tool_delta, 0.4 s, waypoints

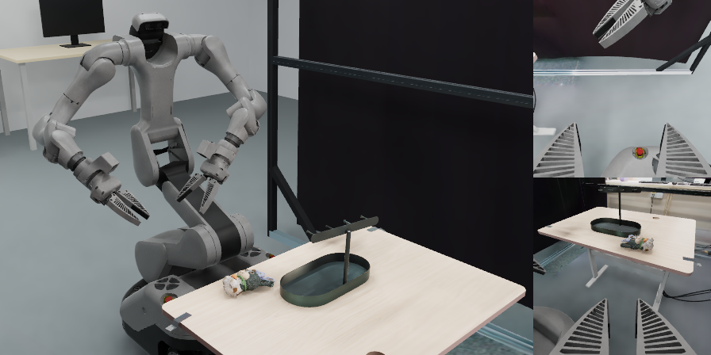R -375 726 1639, 76 58 -30, -37 0 -93, 39. L -247 757 1815, -52 71 -48, -67 0 74, 118. Base. Camera 849, 0 34 94, 100 0 0

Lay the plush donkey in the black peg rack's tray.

R500500500500500500501 L500500500 B520498500
